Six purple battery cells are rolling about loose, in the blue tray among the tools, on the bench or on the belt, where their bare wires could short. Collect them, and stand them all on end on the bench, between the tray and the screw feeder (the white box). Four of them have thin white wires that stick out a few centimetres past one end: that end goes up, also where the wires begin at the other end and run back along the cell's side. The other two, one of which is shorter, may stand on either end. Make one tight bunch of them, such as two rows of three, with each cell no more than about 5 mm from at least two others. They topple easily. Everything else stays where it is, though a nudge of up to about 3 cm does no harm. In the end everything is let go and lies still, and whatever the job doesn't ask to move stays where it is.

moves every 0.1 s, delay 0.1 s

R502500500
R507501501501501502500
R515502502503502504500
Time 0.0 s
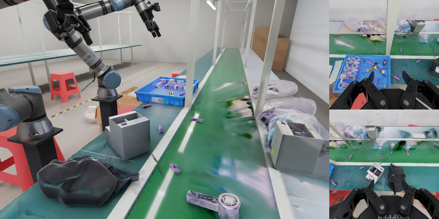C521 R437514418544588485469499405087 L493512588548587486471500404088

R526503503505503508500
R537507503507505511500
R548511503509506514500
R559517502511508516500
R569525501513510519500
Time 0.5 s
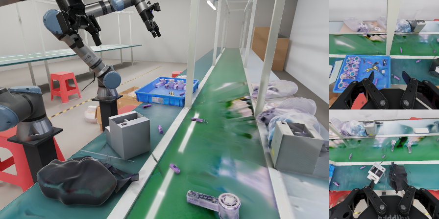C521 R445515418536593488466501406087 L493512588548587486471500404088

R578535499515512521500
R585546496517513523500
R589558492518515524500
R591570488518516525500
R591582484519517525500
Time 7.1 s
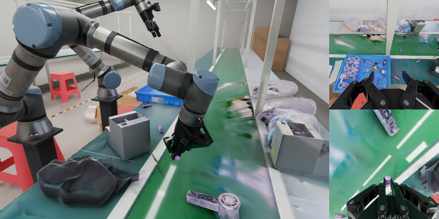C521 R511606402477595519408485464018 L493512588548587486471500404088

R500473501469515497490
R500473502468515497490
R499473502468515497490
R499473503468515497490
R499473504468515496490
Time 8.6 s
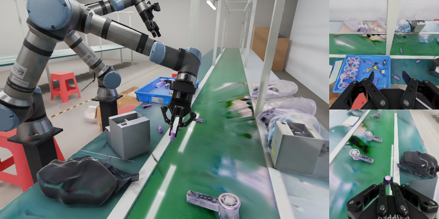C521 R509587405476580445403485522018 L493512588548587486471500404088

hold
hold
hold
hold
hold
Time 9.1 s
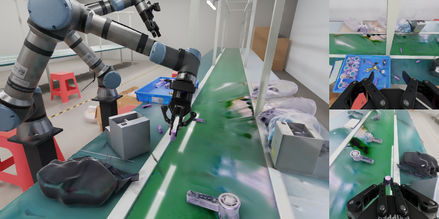C521 R509586405476579444403486522018 L493512588548587486471500404088

hold
R500502507
R501507525500501501490
R502514552500503501490
R501522584498504502490
R497530616497506502490
R496526598497505502490
R487529616495506502490
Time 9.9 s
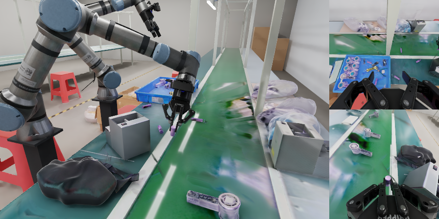C521 R510590423473578444404485525018 L493512588548587486471500404088

R476531632492506502490
R478525608493505502490
R467527623490506501490
R455527631487506500490
R461521605489505500490
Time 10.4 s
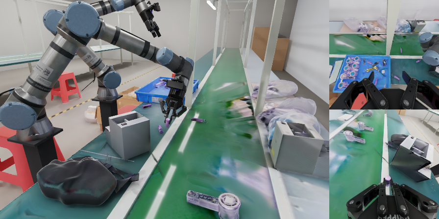C521 R505599459469574440406485531018 L493512588548587486471500404088

R450521612486505499490
R441519612484505498490
R451515587487504499490
R446513587485504498490
R445511579485504497490
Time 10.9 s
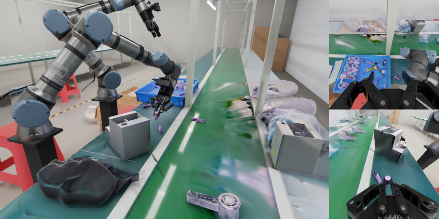C521 R490604492466565432408491538018 L493512588548587486471500404088

R447510572486503496490
R456508557488502497490
R469506538492501497490
R481504522495501498490
R490502511
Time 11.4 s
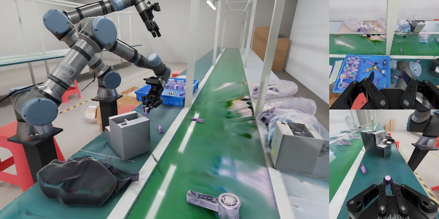C521 R477607512466557425409499541018 L493512588548587486471500404088

R495502505
R498501502
R499501501
hold
hold
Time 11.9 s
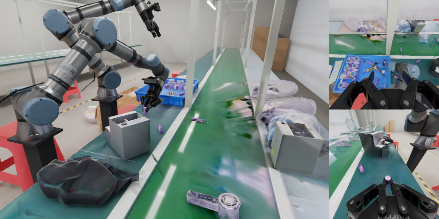C521 R475607514466556425409500541018 L493512588548587486471500404088

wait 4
R499502496
R497504491
R496506487
R495506484
R494505483
R494505482
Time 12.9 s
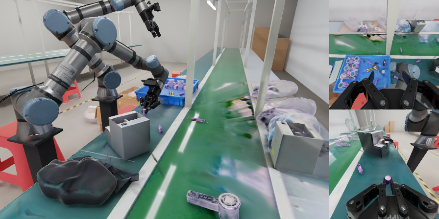C521 R474609511466556424409500541018 L493512588548587486471500404088

R494505481
R494505481
R493504481
R493503481
R493502482
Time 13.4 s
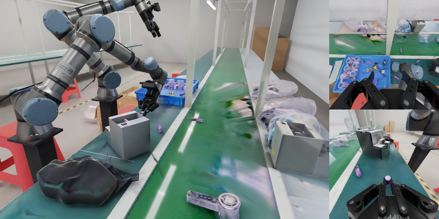C521 R472611506466556424409500541018 L493512588548587486471500404088

R493502483
R495501485
R496501488
R497500491
R498499495
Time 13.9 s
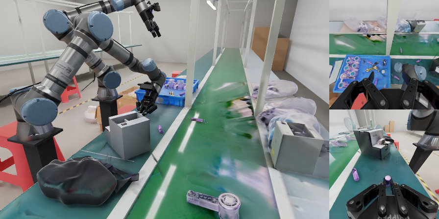C521 R470612501466556424409500541018 L493512588548587486471500404088

R499499497
R500499498
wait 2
R501500500
R501502500
R500503500
R500503500
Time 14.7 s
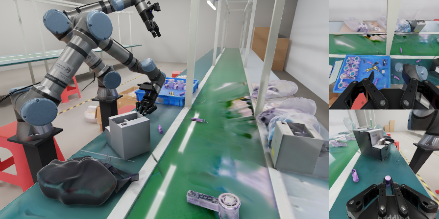C521 R469612500466556424409500541018 L493512588548587486471500404088

R500502500
hold
R500501500500500501514
R500501500500500501514
R500501500500500501514
